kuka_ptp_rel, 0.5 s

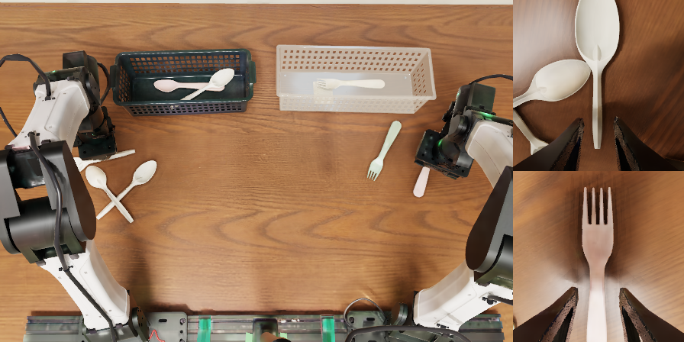R joints -15 106 64 -38 1 8, 340 -356 24, 15 -7 -99, -42 -91 0, 37. L joints 10 116 83 -57 -8 -96, 360 343 43, -4 14 -99, 96 28 0, 28. Camera 25 31 888, 32 -1 -95, 0 -100 1

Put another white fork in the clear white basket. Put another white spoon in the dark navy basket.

R: PTP_REL {A1 0.00, A2 -0.11, A3 -0.16, A4 0.12, A5 0.03, A6 0.03}
R: GRIP(36.7)
L: PTP_REL {A1 0.29, A2 1.32, A3 -1.88, A4 3.38, A5 -0.13, A6 0.07}
L: GRIP(27.4)
